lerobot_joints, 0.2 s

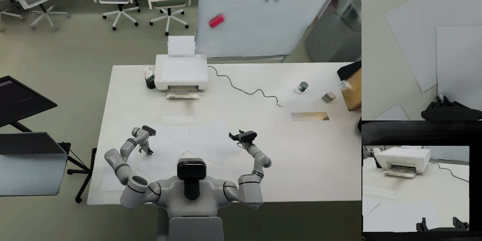R joints 0 122 -56 -95 -128 -66 126, 423 -326 148, 77 21 -60, 26 -96 0, 66. L joints -39 -91 123 61 120 73 -176, 339 274 19, -1 0 -100, -55 -83 0, 8. Camera -145 46 1392, 48 0 -88, -2 -100 0
{"right_j1.pos": -0.5, "right_j2.pos": 121.9, "right_j3.pos": -56.1, "right_j4.pos": -95.0, "right_j5.pos": -127.6, "right_j6.pos": -65.7, "right_j7.pos": 125.9, "right_grip.pos": 100, "left_j1.pos": -39.4, "left_j2.pos": -91.3, "left_j3.pos": 123.3, "left_j4.pos": 61.3, "left_j5.pos": 119.9, "left_j6.pos": 73.3, "left_j7.pos": -176.3, "left_grip.pos": 13}

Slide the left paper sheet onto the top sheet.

{"right_j1.pos": -0.5, "right_j2.pos": 121.9, "right_j3.pos": -56.1, "right_j4.pos": -95.0, "right_j5.pos": -127.6, "right_j6.pos": -65.7, "right_j7.pos": 125.9, "right_grip.pos": 100, "left_j1.pos": -39.6, "left_j2.pos": -88.9, "left_j3.pos": 122.3, "left_j4.pos": 64.5, "left_j5.pos": 118.8, "left_j6.pos": 75.7, "left_j7.pos": -177.5, "left_grip.pos": 0}
